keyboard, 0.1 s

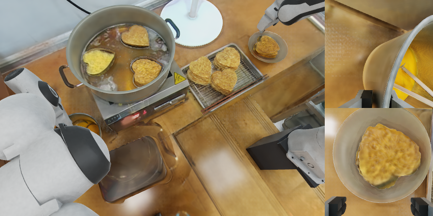R 567 785 731, 0 100 0, -83 0 -55, 76. L -416 786 217, 21 94 -28, 60 -35 -72, 10. Camera 928, 0 95 33, 100 0 0

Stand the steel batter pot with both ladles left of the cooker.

R> z2 L> f5 x10
